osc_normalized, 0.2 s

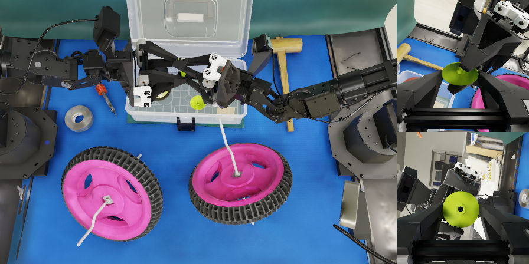R 63 14 283, 44 90 -3, 11 -8 -99, 42. L 63 18 282, 12 -98 -14, -95 -15 26, 42. Camera -266 -23 805, 35 1 -93, 0 -100 -1

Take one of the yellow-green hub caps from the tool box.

[0.000, 0.000, 0.000, -0.001, 0.009, -0.002, -0.06, 0.000, 0.000, 0.000, 0.000, 0.000, 0.000, -0.16]
